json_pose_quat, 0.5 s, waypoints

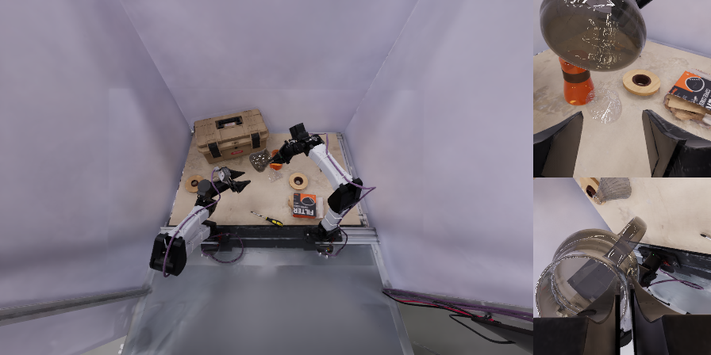R 319 -19 263, 19 66 -73, -48 -58 -65, 6. L 243 115 227, 51 -85 10, -86 -51 6, 55. Camera -162 16 961, 48 -1 -88, 0 -100 1
{"right": {"position": [0.319, -0.019, 0.263], "rotation": [0.368, -0.890, 0.271, 0.004], "gripper": 0.006}, "left": {"position": [0.243, 0.115, 0.227], "rotation": [0.385, 0.592, -0.313, 0.635], "gripper": 0.055}}

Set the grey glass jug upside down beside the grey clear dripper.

{"right": {"position": [0.283, -0.027, 0.319], "rotation": [0.485, -0.794, 0.320, 0.178], "gripper": 0.000}, "left": {"position": [0.245, 0.075, 0.267], "rotation": [0.429, 0.528, -0.309, 0.664]}}
